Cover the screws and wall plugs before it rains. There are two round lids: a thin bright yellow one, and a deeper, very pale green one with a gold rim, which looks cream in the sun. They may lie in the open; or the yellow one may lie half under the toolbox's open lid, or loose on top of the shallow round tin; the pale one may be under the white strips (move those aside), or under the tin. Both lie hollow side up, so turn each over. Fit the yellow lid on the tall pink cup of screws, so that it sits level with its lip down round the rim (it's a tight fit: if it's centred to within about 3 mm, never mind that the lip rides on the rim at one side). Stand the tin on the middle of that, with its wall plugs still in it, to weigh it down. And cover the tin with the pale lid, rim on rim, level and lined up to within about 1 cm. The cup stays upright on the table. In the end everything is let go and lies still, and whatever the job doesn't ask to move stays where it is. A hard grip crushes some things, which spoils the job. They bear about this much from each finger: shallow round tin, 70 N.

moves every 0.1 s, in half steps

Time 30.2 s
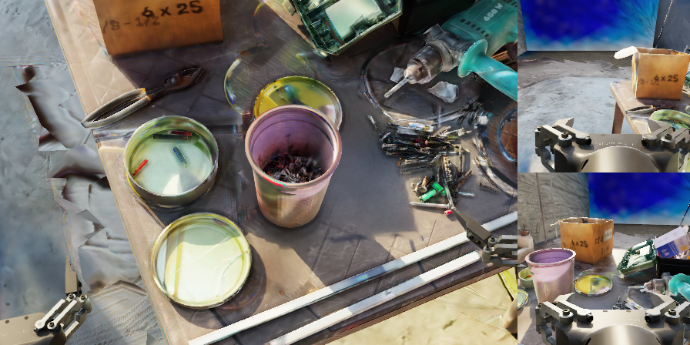C562 R562705357443527577580500559103e613685210 L429706334481527594598499520103e470699177

R484508523496496496460 L518490506501504492460
R470514543493494491460 L535482509501508484460
R460512559491492489460 L543470514504510478460e470498503
R458516558489490489460e531514597 L543470516504510478460e458496502
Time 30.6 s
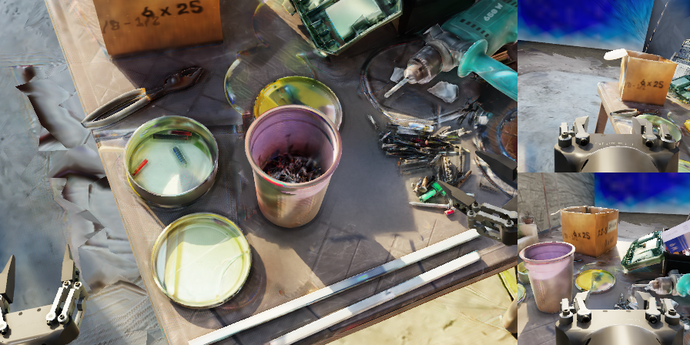C562 R556708366441535573578499563058e616688221 L435703336490528596598486515057e468699178

R458516562489490489463e529510603 L545472516502510480464
R474510540495494493475 L531482511501506488476
R474510538495494493489 L531480511503506488490e468496501
R467520547491492489500 L541480514502508482500e458494502
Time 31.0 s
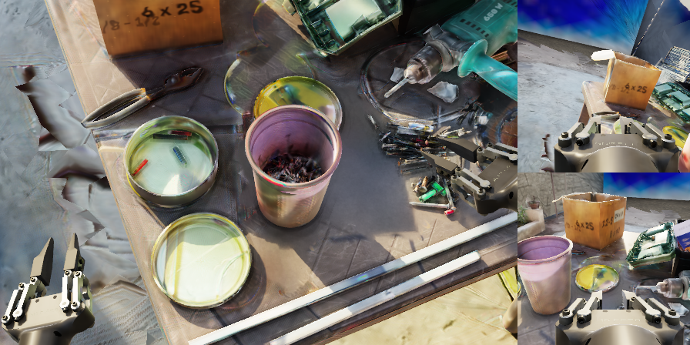C562 R550711375440543567574498567027e619689237 L442700338498528596596474510027e464699179

R460514563491490489500 L549476517502512480500
R474510540493494493500 L531482511501508488500
R476512540493494493500e514486570 L529484511503506486500e471496505
R465518547491492489500e514480590 L541480514504508480500e463494507
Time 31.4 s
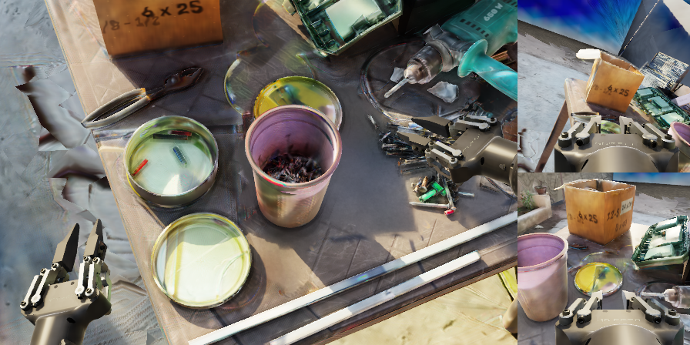C562 R543714384439551561570498571027e620689253 L450696341507526596592462503027e459699181

R462518563491492487500 L549482517502510480500
R476512540493494493500 L529490511499506488500
R478512538493494493500 L529490511501506486500e469494509
R469520549491492489500 L539486516502508482500e461492510
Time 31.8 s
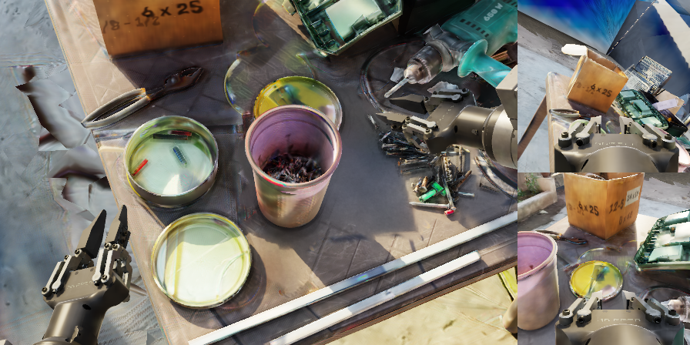C562 R537717393440558555566497575027e619686269 L458692343515523596587451498027e455699183

R458516562489492489500e484468603 L547488516502510480500
R478510540493496493500e498470568 L531492511501506488500
R482514541495496491500 L531494513499506486500e471494511
R471526548491492489500 L541488516502510480500e462492517
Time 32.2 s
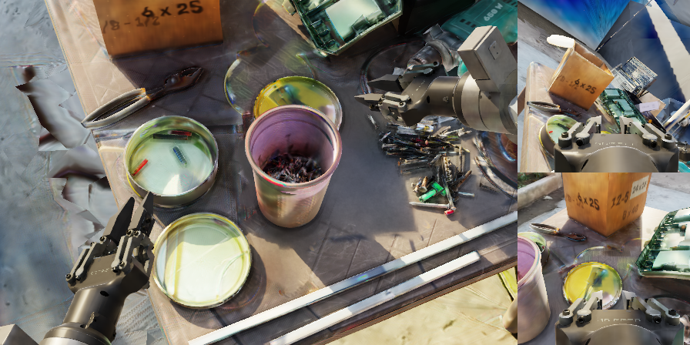C562 R531720401441565549562498578027e616681284 L465690346523520595580441493027e451698186

R460522561489490489500 L546488518502512480500
R480514542493496493500 L529496511501506488500
R481524536493496491500 L531494513501506486500e476496516
R474542540489492489500e461462569 L543492516502508482500e470494519
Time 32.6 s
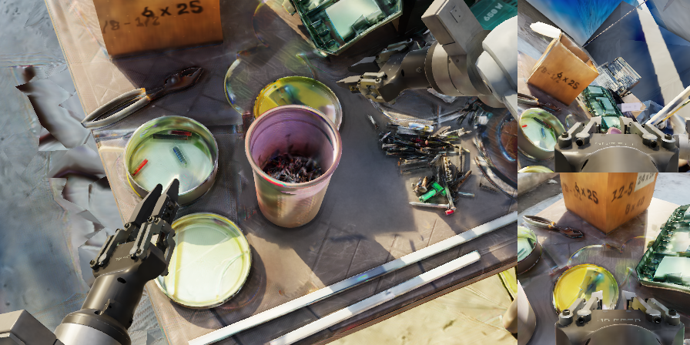C562 R525724410444571542558498582027e609676297 L473688349531515594572432487027e448698190

R463542551487492489500e444454581 L548494521500510480500
R487526535493496491500 L529496513499506488500
R487536527 L529494513501506486500e484498519
R487552527496498498500 L539494516502508482500e482496520
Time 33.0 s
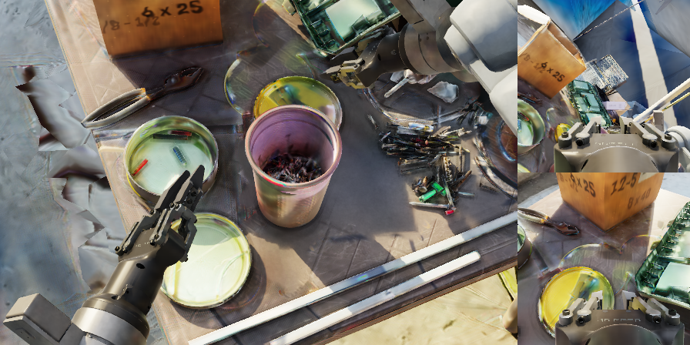C562 R521731417445575537555499584027e600671307 L481686352537510592562424483027e447698194

R482556524 L541498518501510484500
R488542523 L531496515501506486500
R497524514 L527496513501506488500
R502510504 L529498511501506488500e488498517
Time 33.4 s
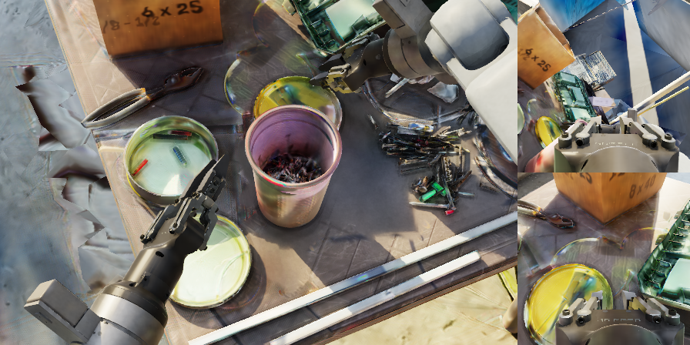C562 R518738420446576535555500584027e593670311 L487685355543505590553418479027e447699198

L523500510501504490500e482494516
L519502508499504492500
L515500507499504492500
L515498507501504494500
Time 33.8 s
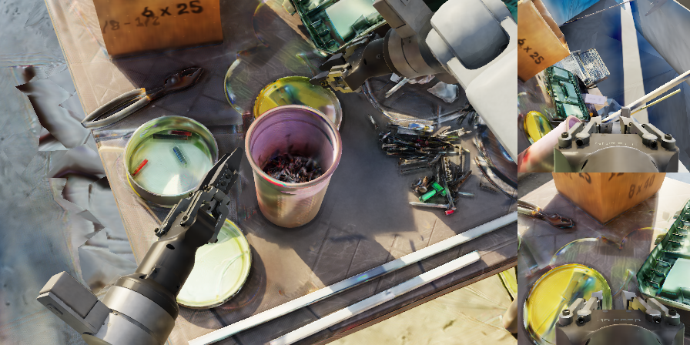C562 R518738421446576535555500584027e593670311 L491684356545502589548415478027e445698200

L515500507501504494500
L516500505501502494500e489496511
L512500505501502494500e485494509
Re506492505 L506502503
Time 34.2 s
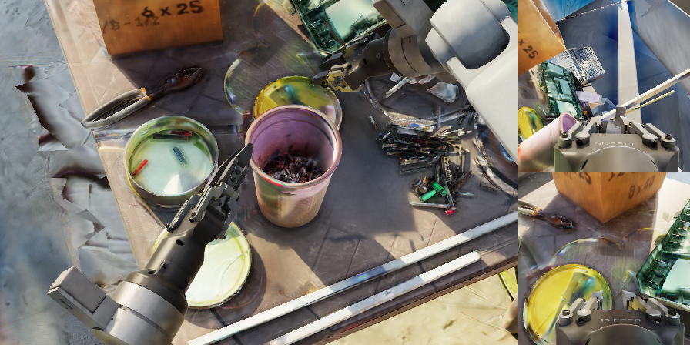C562 R518738421446576535555500584027e593670311 L493684357547500588544413477027e444698202

Re506492505
hold
hold
hold
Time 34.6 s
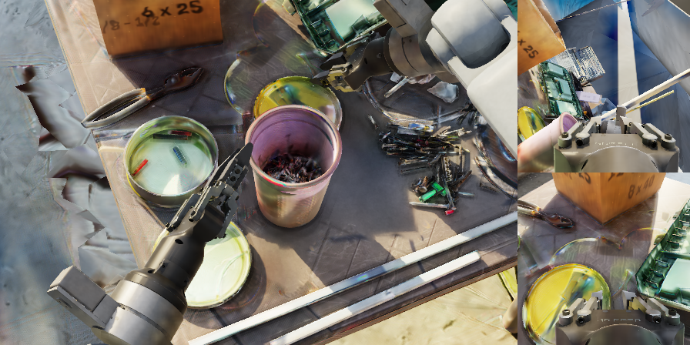C562 R518738421446576535555500584027e594669311 L493684357547500588544413477027e444698202

hold
hold
hold
hold
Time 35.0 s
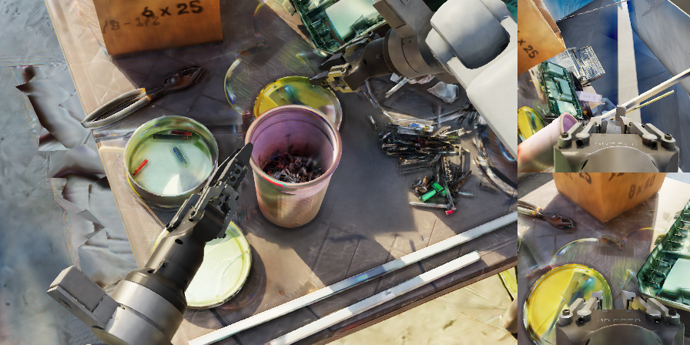C562 R518738421446576535555500584027e594669311 L493684357547500588544413477027e444698202

hold
R500506498
R500514496
R500518496
R498520496
